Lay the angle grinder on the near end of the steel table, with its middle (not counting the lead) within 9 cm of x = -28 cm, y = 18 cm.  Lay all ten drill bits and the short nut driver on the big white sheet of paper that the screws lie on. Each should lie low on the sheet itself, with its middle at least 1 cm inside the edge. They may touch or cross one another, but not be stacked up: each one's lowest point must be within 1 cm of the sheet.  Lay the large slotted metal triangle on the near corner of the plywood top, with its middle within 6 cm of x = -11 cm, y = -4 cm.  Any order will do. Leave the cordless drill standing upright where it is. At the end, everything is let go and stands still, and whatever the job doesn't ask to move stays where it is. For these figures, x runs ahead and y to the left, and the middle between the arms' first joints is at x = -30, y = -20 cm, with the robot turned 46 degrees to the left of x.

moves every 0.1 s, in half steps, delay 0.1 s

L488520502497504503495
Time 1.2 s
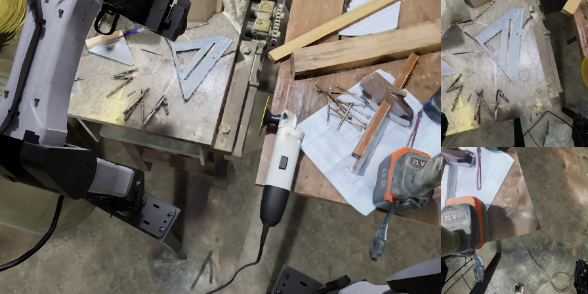C568 R622629287519590539588503452094 L475628363522590538588499452094

L477538507493506505495
L463558510492510507491
L463562515492514507493
L465564516494518507490
L471562518495522504493
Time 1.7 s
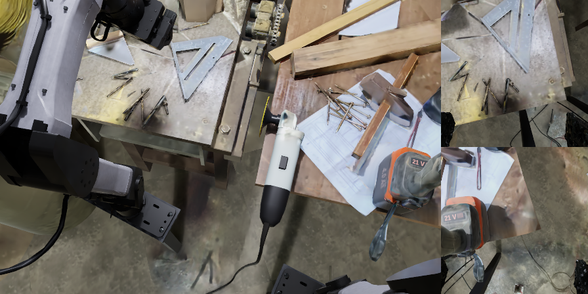C568 R622629287519590539588503452094 L467638364516594531588501452083

L469566521493522505490
L469568521493524505493
L469568521493524505490
L469568519493524505493
L467568519493522505490
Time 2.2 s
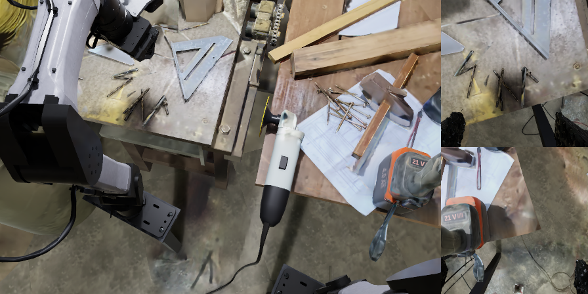C568 R622629287519590539588503452094 L458652366512597522583502445067

L467570519493522505493
L464570518491520505491
L462570517491520505494
L459572516490520508490
L456574515491520510493
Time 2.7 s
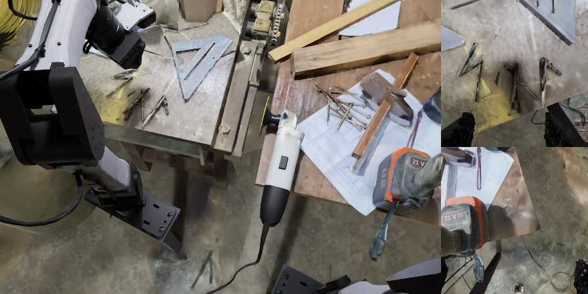C568 R622629287519590539588503452094 L450666369510599514578500437053

L456574515489520511490
L454574514489520511493
L453574512489518511490
L456570509489518511493
L467552504492516507500
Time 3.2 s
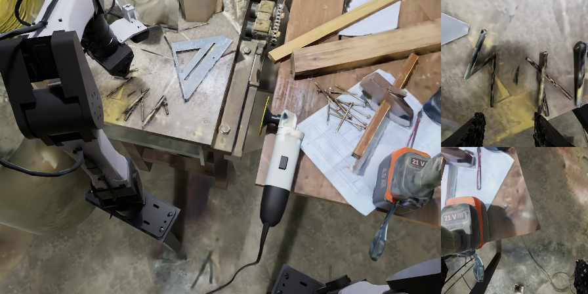C568 R622629287519590539588503452094 L442681372505600506572500430037

L474544504494514507493
L477538501493512505494
L480538497491510504500
L483536494491508504500
L484530493491506504500
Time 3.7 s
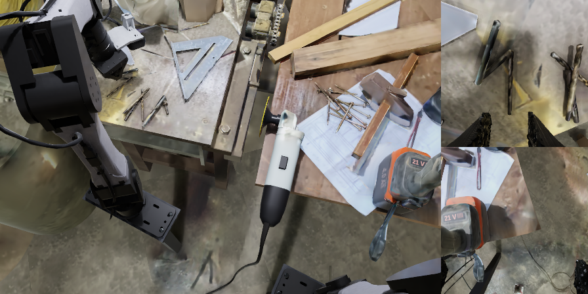C568 R622629287519590539588503452094 L436688375501600504567502426030

L490522491492506501500
L490522491492504501500
L489522489492504501500
L489524489490504502500
L489526489490506502500
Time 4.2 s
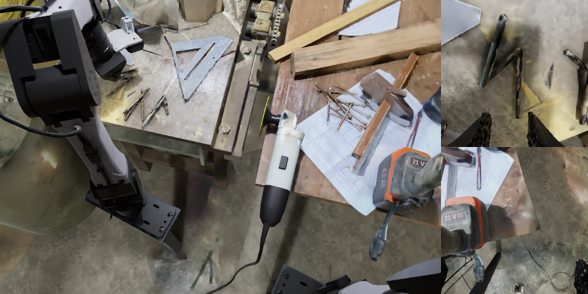C568 R622629287519590539588503452094 L434691376499600503566503425030

L493520488491504499500
L496514489493504498500
L499510486493502498500
L501510485493502498500
L501510485491502499500
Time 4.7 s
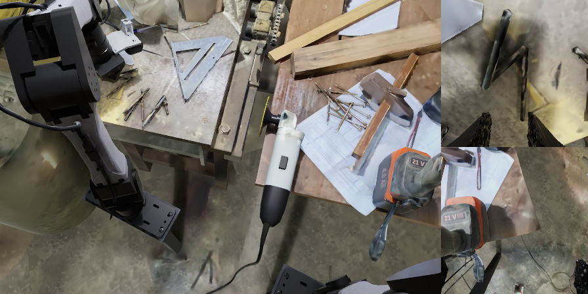C568 R622629287519590539588503452094 L433693376498600502565503424030

L501510485491502499500
L501508485493502498500
L501506487493500498500
L502502489
L503502490
L503500490
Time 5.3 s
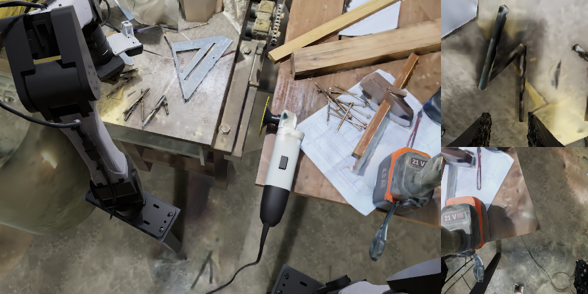C568 R622629287519590539588503452094 L433694375498600500564501423030

L502500493
L502500495
hold
hold
hold
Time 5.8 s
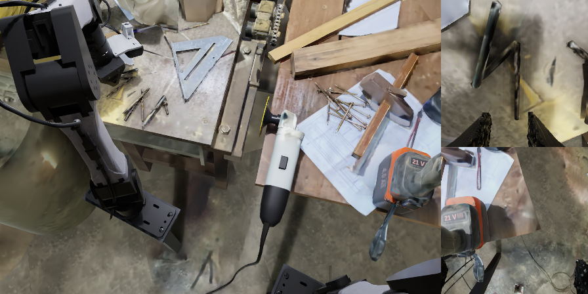C568 R622629287519590539588503452094 L433694374499600498564500423030

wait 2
L500516496
L502528493
L502534493
L498532507
L496524519510500503500
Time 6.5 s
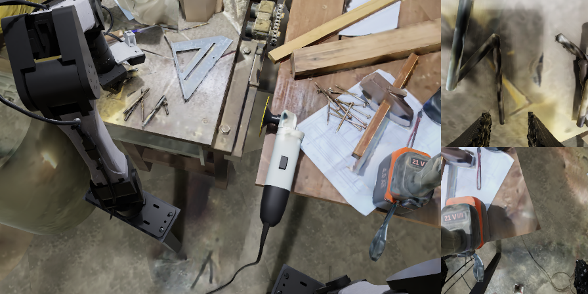C568 R622629287519590539588503452094 L434698370500600494564496424030

L495522521511500502500
L495520519510500503500
L495516519510500503500
L495516519509500501500
L495518519509500501500
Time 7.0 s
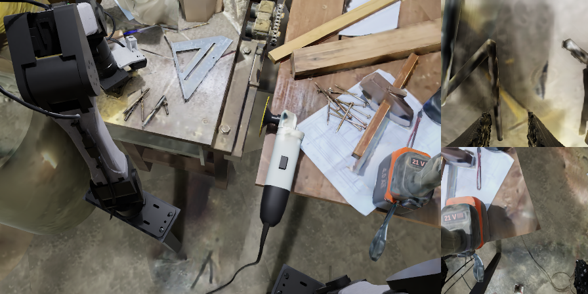C568 R622629287519590539588503452094 L434702371500600495564496423030

L496516517509500501500
L496510517509500501500
L496508517509500501500
L496508517507500502500
L496508517507500502500
L496508517509500501500
L496508517509500501500
L496508517509500501500
L496508517509500501500
L496508517507500502470
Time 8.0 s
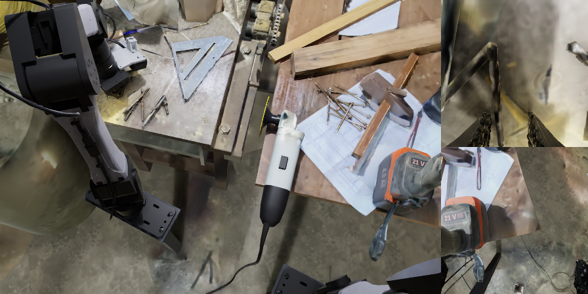C568 R622629287519590539588503452094 L434703371500600495564496424030

L496508517507500502470
L498508511506500500490
L497508510
L499508509
L498508507
